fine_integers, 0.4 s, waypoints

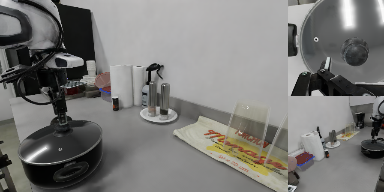R 378 -118 180, 0 -1 -100, 12 99 -1, 88. Camera 269 -611 402, 66 68 -31, 72 -69 2
37807,-11773,18046,1872,31310,-149,8800

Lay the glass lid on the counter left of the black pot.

38010,-11447,15386,2010,31300,51,8800
